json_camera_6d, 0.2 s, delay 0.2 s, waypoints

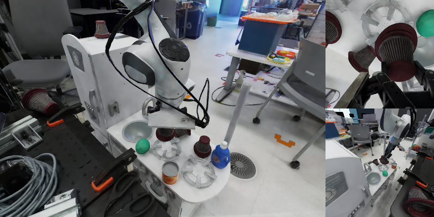R 14 54 646, -4 54 84, -100 -3 -2, 46. Camera 595, 3 -81 -59
{"arm": {"position": [0.014, 0.054, 0.646], "rotation": [-0.018, 0.844, -0.536, -0.999, -0.034, -0.021], "gripper": 0.046}}

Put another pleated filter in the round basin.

{"arm": {"position": [-0.013, 0.040, 0.662], "rotation": [0.023, 0.857, -0.515, -0.999, -0.001, -0.047], "gripper": 0.006}}
